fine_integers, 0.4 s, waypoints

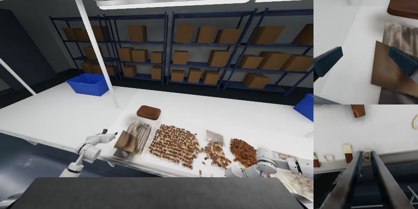R 195 -525 17, 0 0 -100, -34 -94 0, 16. L 509 416 129, 73 2 -69, 0 -100 -3, 94. Base. Camera 59 1 830, 78 0 -63, 0 -100 0
19541,-52520,1693,-30940,5351,-54,1631,50939,41552,12875,-28618,130,-12348,9400,0,0,0

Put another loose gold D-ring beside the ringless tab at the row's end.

19695,-52255,1556,-30925,5372,-81,1001,50924,41568,12878,-28618,127,-12343,9400,-1,0,5
